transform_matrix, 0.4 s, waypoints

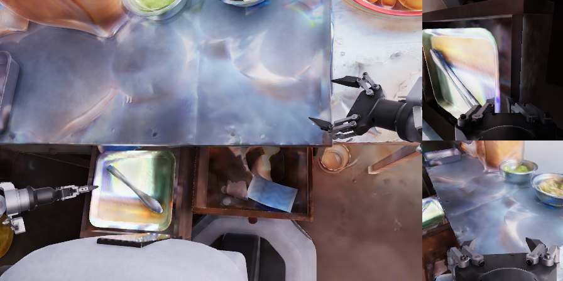R 389 -247 397, 41 71 -57, 87 -50 0, 90. L 210 434 129, 27 -62 -74, 0 77 -64, 21. Camera 152 -203 1059, 22 26 -94, 6 -97 -25
right matrix: 0.284 0.866 0.412 0.389 0.498 -0.501 0.708 -0.247 0.819 0.005 -0.573 0.397; gripper: 0.090
left matrix: -0.962 -0.004 0.271 0.210 -0.177 0.766 -0.618 0.434 -0.206 -0.643 -0.738 0.129; gripper: 0.021

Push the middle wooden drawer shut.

right matrix: 0.284 0.866 0.412 0.389 0.498 -0.500 0.708 -0.247 0.819 0.004 -0.574 0.396; gripper: 0.089
left matrix: -0.941 -0.121 0.317 0.184 -0.290 0.773 -0.565 0.443 -0.177 -0.623 -0.762 0.158; gripper: 0.022
